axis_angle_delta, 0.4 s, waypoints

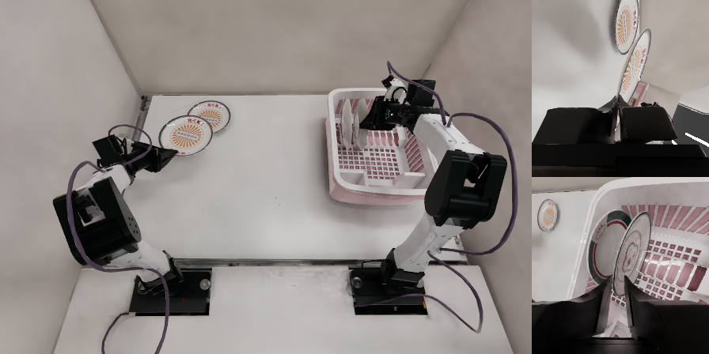R 472 -287 160, 65 42 -63, 27 -91 -32, 23. L 383 342 131, 77 -38 -51, 46 -23 86, 4. Camera -104 39 843, 48 0 -88, -1 -100 -1

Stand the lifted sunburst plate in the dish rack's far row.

right position: -7.1 1.5 4.9; rotation: -0.78 -0.50 0.39 17.8; gripper: 2.6
left position: -0.5 -12.9 6.8; rotation: 0.40 0.29 -0.87 26.7; gripper: 0.0
